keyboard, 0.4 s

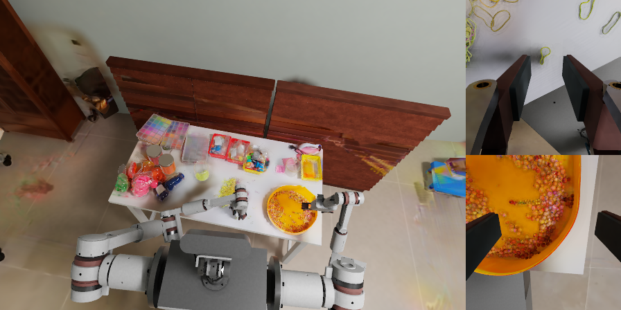R 415 1196 463, 1 97 23, 99 2 -12, 78. L 56 1282 464, 0 100 0, 74 0 -67, 29. Camera 1333, 2 84 54, 100 -3 0

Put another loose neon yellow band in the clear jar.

L> f31 w2 e6 x5
